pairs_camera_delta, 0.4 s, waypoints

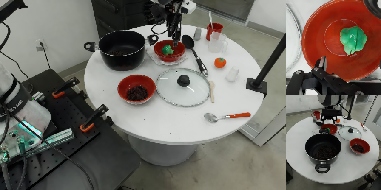R 151 -275 869, 6 64 77, -20 -75 63, 88. Camera 573, -4 -66 -75

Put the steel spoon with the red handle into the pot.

position x=+63 y=+108 z=-123 rotation rx=-1.9 ry=+0.1 rz=+2.6 grip=-1
